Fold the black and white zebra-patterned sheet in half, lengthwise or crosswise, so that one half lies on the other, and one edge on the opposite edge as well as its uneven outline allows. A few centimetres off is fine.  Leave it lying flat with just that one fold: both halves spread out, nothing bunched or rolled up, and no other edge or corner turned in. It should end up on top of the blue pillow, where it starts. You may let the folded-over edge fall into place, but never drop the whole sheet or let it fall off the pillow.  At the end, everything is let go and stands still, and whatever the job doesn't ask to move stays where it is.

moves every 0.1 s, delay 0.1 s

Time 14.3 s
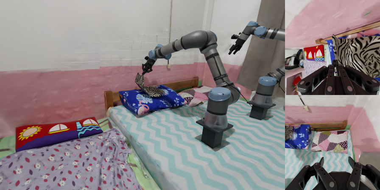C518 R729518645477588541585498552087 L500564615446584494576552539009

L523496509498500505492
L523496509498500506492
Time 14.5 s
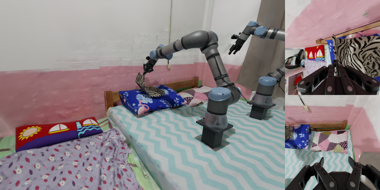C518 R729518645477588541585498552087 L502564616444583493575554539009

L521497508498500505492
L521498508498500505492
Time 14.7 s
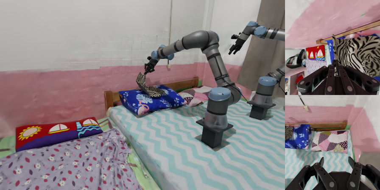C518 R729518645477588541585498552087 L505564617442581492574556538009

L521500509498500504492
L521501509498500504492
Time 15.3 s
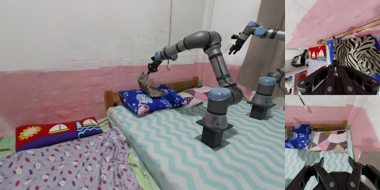C518 R729518645477588541585498552087 L513564621438578491570561537009

L521505509498500503492
L521506509498500503492
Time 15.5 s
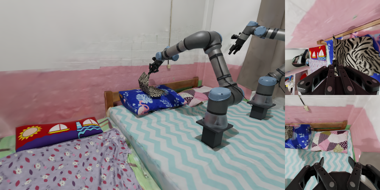C518 R729518645477588541585498552087 L515564622437577490570562537009

L521507509498500503492
L521508509498500502492
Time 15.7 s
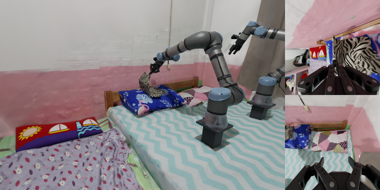C518 R729518645477588541585498552087 L518565623436576490569563536009

L521508509498500502492
L521509509
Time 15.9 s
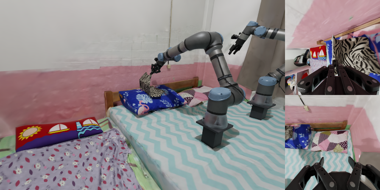C518 R729518645477588541585498552087 L520566624435575489568564536009

L521508509499500502492
L521508509499500502492
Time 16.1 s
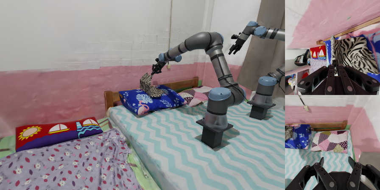C518 R729518645477588541585498552087 L523567625434575488568565535009

L520507508
L520509508498500502492
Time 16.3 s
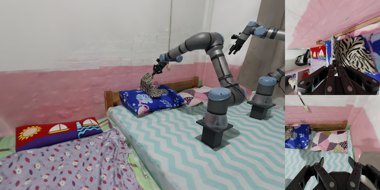C518 R729518645477588541585498552087 L525568627434574488567565535009

L519510508
L519512509498500502492
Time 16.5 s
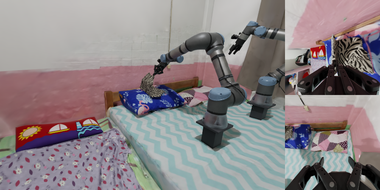C518 R729518645477588541585498552087 L528569628433573488566566535009

L519512509
L519513509499500502492
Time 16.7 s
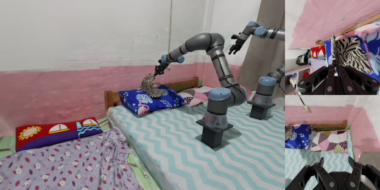C518 R729518645477588541585498552087 L530570629433573487566567534009

L519513509
L519513508499500502492
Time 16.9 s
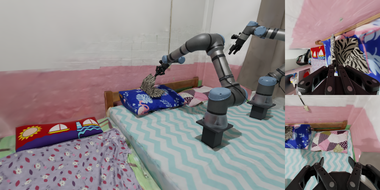C518 R729518645477588541585498552087 L532572630432572487565568534009

L517512508
L516513507
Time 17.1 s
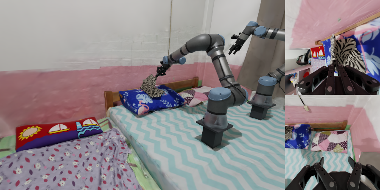C518 R729518645477588541585498552087 L535573631432572487565568534009

L516514507499500502492
L515516507
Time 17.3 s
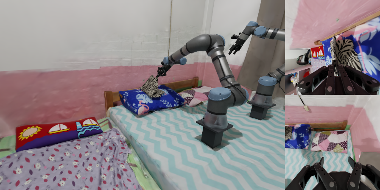C518 R729518645477588541585498552087 L537575632431571487565569534009

L515517508
L515517508
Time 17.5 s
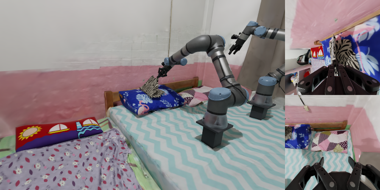C518 R729518645477588541585498552087 L539577633431571487564569533009

L515517508499500501492
L515517508
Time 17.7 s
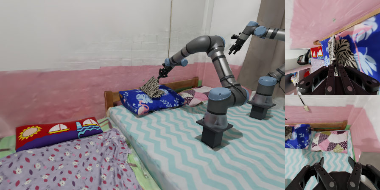C518 R729518645477588541585498552087 L540579634430570486564570533009

L515516507
L514517507
